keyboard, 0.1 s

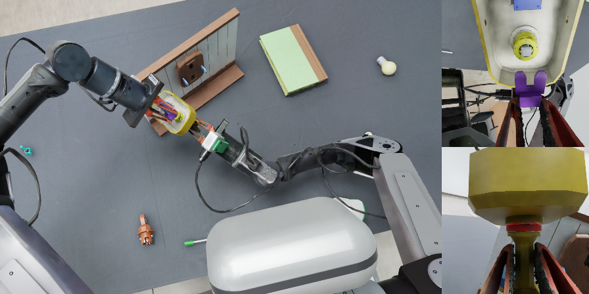R -75 808 285, -82 -19 54, 57 -34 75, 14. L -107 707 264, 65 75 -14, 59 -38 71, 15. Camera 1029, 0 96 27, 100 0 0

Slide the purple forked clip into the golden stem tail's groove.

R> x14 L> f1 s1 x15
